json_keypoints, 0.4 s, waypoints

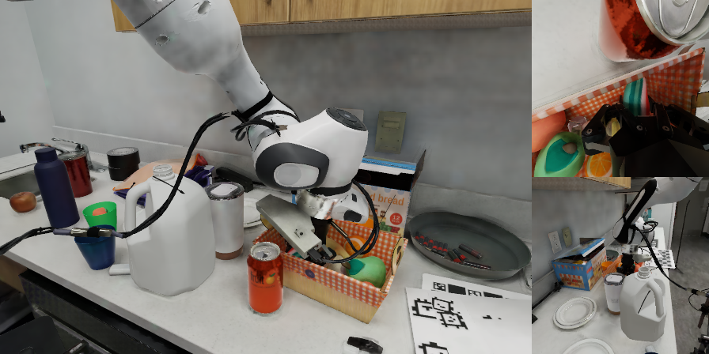R 610 3 23, 4 29 -96, 11 95 29, 55. Camera 178 -348 448, 64 67 -38, 72 -70 -1
{"arm": {"points": [604.5, -32.0, 138.1, 605.4, -32.7, 12.5, 613.6, 38.3, 34.4]}}

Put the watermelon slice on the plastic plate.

{"arm": {"points": [603.0, -31.6, 141.1, 605.3, -7.7, 22.9, 608.1, 15.6, 30.2]}}
